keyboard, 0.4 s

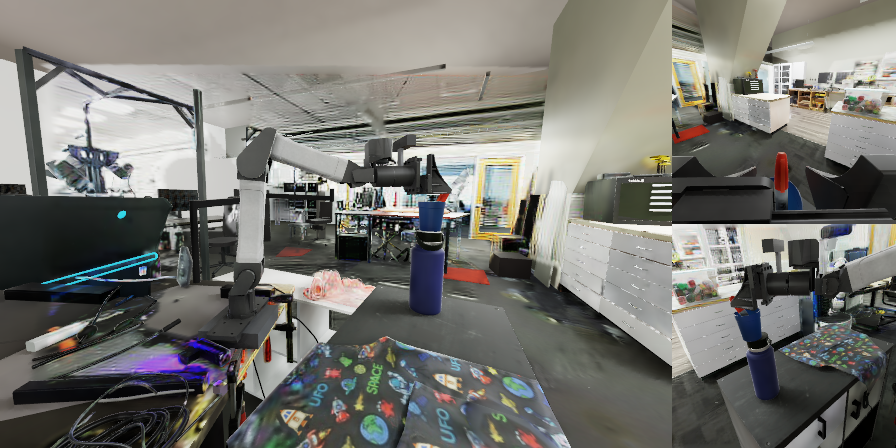R 291 -27 651, 98 -4 18, 18 0 -98, 74. Camera 319, 0 11 99, 100 -1 0

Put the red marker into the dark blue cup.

> a43 r9 s8
